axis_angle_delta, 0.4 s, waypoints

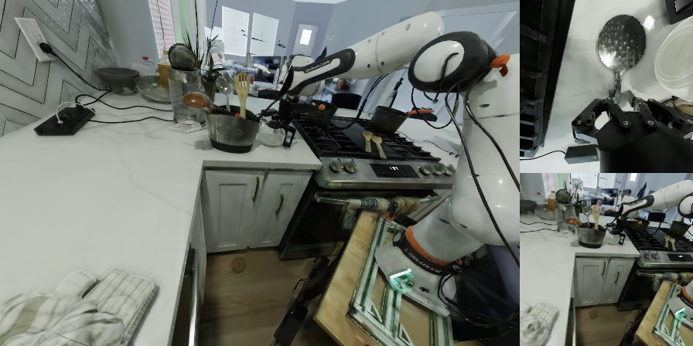R 703 -193 13, 9 0 -100, 28 96 3, 36. Camera 270 553 379, 43 -65 -63, -75 -65 16

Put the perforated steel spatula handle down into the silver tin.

position: -0.2 -0.5 0.0; rotation: -0.77 0.02 -0.64 2.1; gripper: 0.0
